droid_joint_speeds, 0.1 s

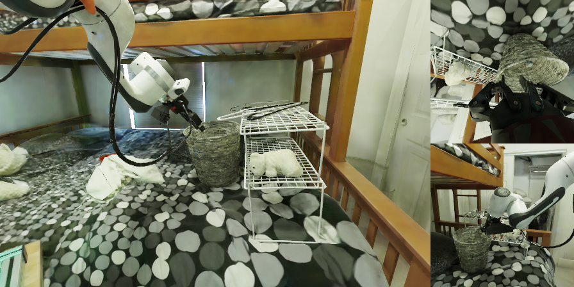R joints -16 25 44 -108 -73 145 83, 692 259 300, 63 -9 -77, 14 99 0, 45. Camera 217 -476 507, 57 76 -30, 80 -61 -1

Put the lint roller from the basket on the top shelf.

[0.27, 0.44, 0.05, 0.69, 0.39, -0.51, -0.44, 0.49]
